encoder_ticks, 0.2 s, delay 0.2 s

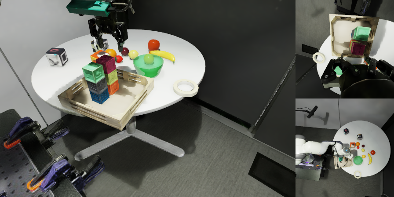R joints 1 13 6 -124 -3 138 -7, 558 68 206, 0 -1 -100, -30 95 -1, 82. Camera 190 -440 483, 57 50 -65, 65 -76 -1
2061,2199,2116,632,2013,3617,1968,82

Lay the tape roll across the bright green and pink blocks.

2007,2266,2108,724,2016,3593,1785,83
